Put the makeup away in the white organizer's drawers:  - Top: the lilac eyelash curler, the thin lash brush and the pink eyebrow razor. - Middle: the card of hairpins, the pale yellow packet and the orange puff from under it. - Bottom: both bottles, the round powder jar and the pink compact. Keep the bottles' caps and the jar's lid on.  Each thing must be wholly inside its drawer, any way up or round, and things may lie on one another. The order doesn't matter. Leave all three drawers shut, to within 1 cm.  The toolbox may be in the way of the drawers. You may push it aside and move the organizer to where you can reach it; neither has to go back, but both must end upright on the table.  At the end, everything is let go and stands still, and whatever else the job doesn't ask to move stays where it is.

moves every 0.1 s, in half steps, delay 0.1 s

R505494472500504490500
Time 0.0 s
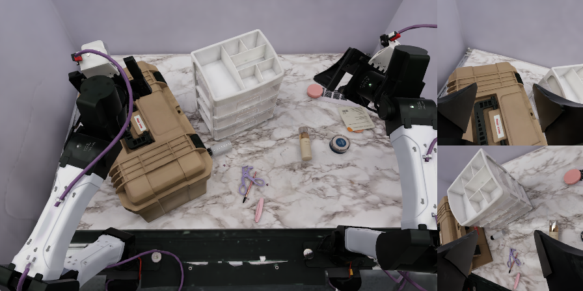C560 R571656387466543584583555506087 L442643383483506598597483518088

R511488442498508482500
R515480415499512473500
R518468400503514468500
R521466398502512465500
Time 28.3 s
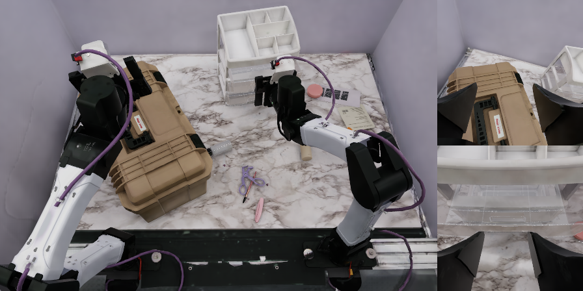C560 R538697417479525595598499522067 L442643383483506598597483518088

R522508415498506499520
R521506417498506499519
R517506436498506499519
R515506443498504499519
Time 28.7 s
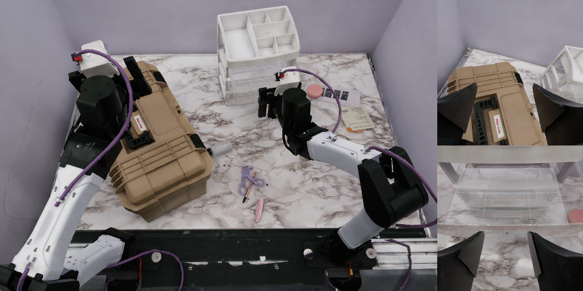C560 R540697407480526595598499521067 L442643383483506598597483518088

R515506447498504499519
R512506450498504499519
R512506455498504499519
R511506459501504498519
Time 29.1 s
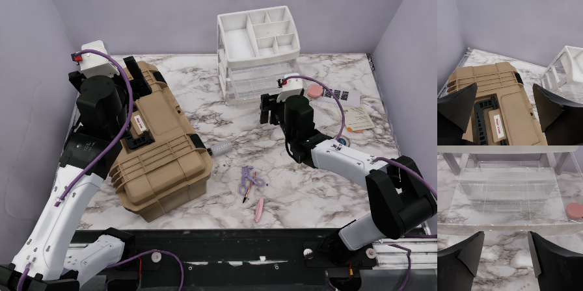C560 R541697402480526595598499521067 L442643383483506598597483518088

R509506465501504498519
R509506470501502498519
R507506476501502498496
R508506478
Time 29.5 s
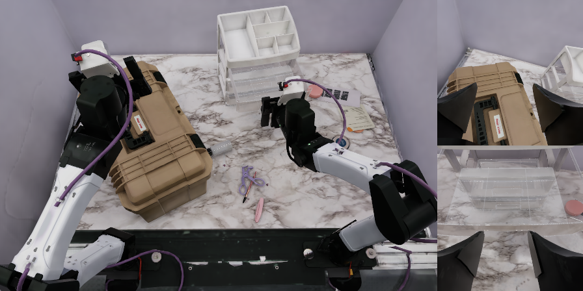C560 R542697400480526595598499520067 L442643383483506598597483518088

R509506472
R508506467
R508502467
R506500470
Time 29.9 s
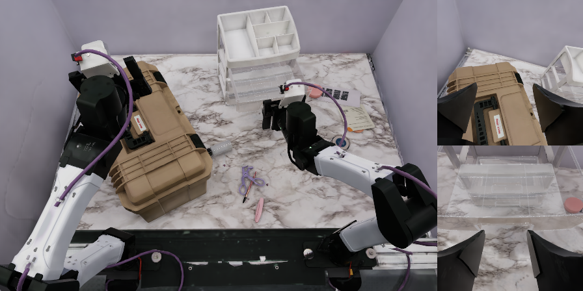C560 R543697397481526595598499520064 L442643383483506598597483518088

R500500500500500500500
R500500500
hold
hold
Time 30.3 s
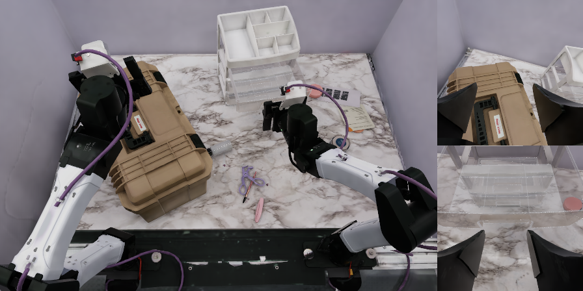C560 R543697396481525595598499520064 L442643383483506598597483518088

hold
R504492488
R508484474499502497500
R498500450491502496500
R484518431485502494500
R476544423476502493500
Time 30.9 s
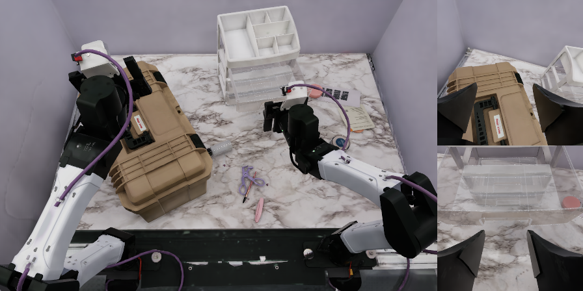C560 R541694392480525595598500521064 L442643383483506598597483518088

R477572421466504489487
R480586423461506486487
R480586423461506486491
R479580425463506487486
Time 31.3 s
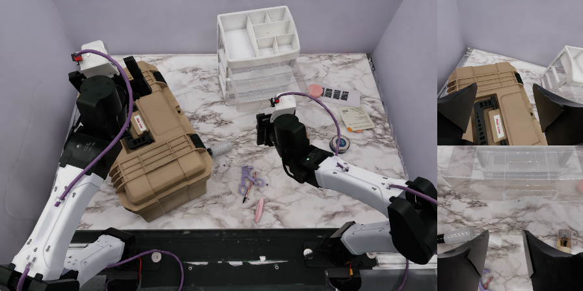C560 R534702381479540589597500523051 L442643383483506598597483518088

R477574428463506487487
R477570428465508488491
R474568429466508486500
R477570428467508487500
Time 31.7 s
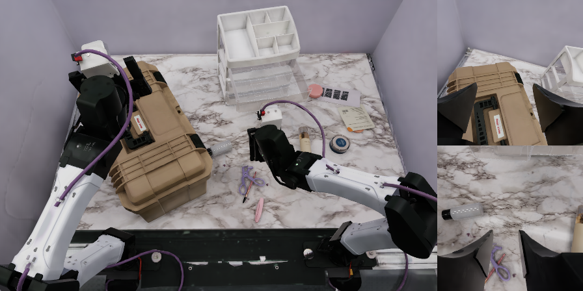C560 R529710372480553582597500524038 L442643383483506598597483518088

R482566434470508487500
R495552451479508488500
R501546464482508490500
R503540475487508491500
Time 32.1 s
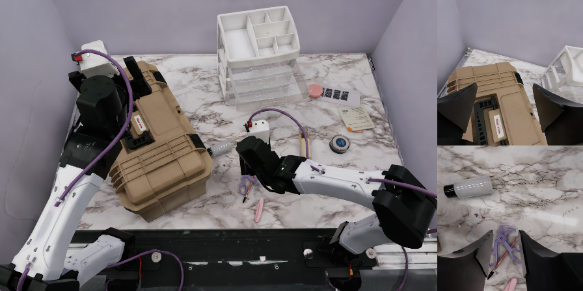C560 R523719363482564574597501523038 L442643383483506598597483518088

R500540478487508491500
R499538477490506490500
R500530478491504492500
R504526483494504491500
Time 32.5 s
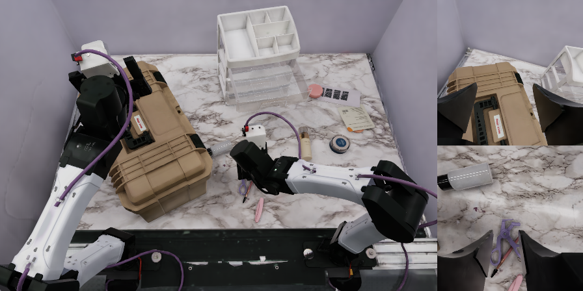C560 R522724361484569570598501521038 L442643383483506598597483518088

R508524491496504492500
R509526494498502492500
R509526494500502493500
R509526494500500493500
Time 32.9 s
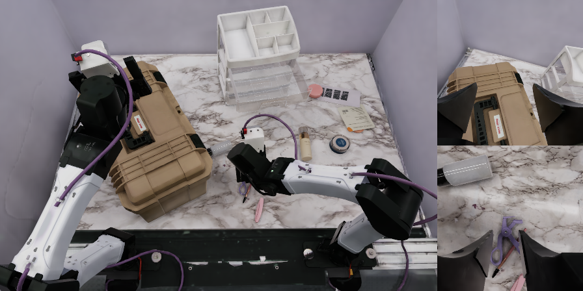C560 R521726360485571569598501520038 L442643383483506598597483518088

R511522495502500494500
R512520494500500493500
R516520491500500493500
R517522490498500492500
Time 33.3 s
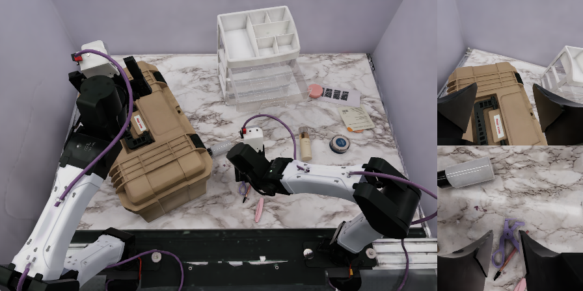C560 R520726361485570570598502520038 L442643383483506598597483518088

R517522490498500492500
R518522488500500490500
R517520490498500492500
R512514494500500493500
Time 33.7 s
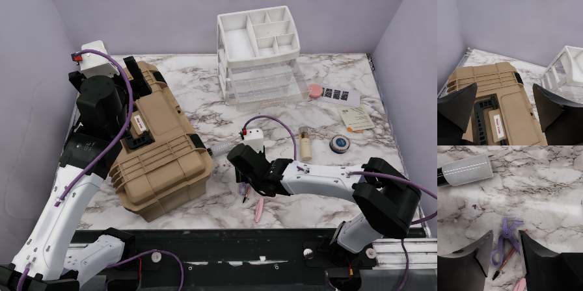C560 R521728360485571569598501520038 L442643383483506598597483518088

R508506498
R504502501
hold
hold
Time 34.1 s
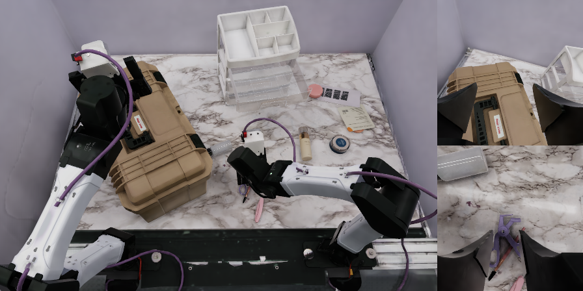C560 R523729359487571569598499520038 L442643383483506598597483518088

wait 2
R492502497500502500500
R487506494500506500500
R487516494
R490518500499506502500
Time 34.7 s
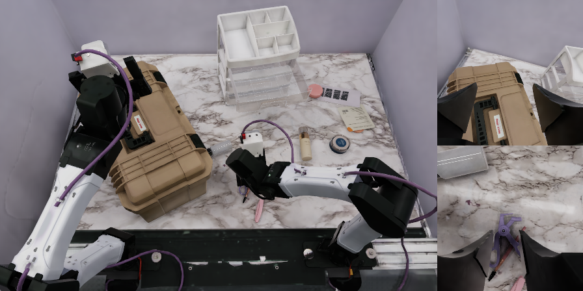C560 R522731358489571569598496520038 L442643383483506598597483518088

R494514505499506504500
R493512507501506506500
R495512507501506506500
R498516506501504506500
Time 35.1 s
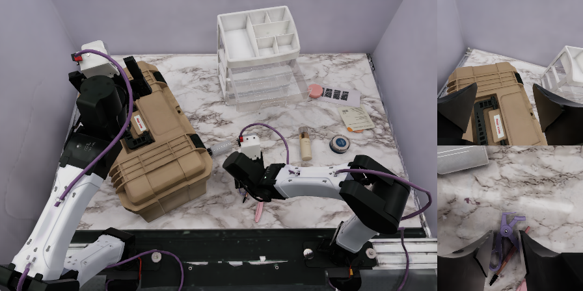C560 R521734358489571569598496519038 L442643383483506598597483518088

R501514503
R499512504
R502516501
R503516499
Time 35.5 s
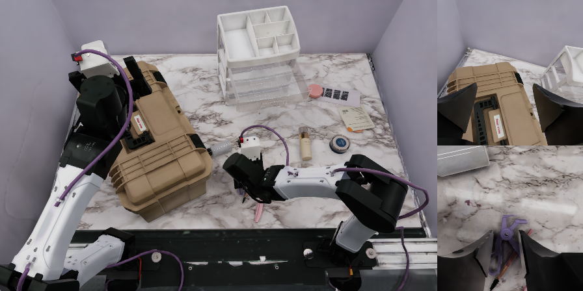C560 R520735359488570571598498518038 L442643383483506598597483518088

R507516497
R509516494495502497500
R512516494493502495500
R512516494493502495500
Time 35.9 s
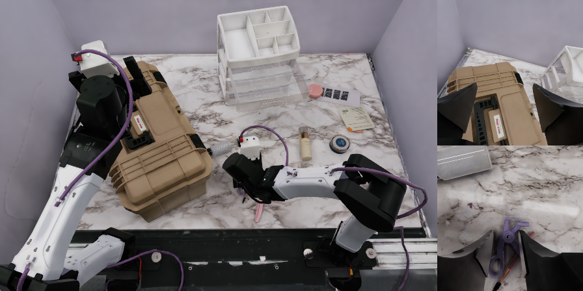C560 R520735360487569572598499518038 L442643383483506598597483518088

R512516494493502495500
R512516494493502495500
R512514494493502495500
R510510492493502495500
R510504492493502495500
R510504492493502495492
R510506492493500495492
R510506492493500495494
R507506493493498495500
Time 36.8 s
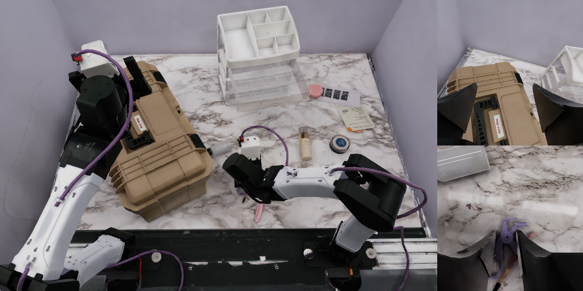C560 R520735360488569572599499517031 L442643383483506598597483518088

R507506493493498495500
R507506493493498495500
R507504493493498495494
R507506493493498495494
R507506493493498495500
R507504493493498495500
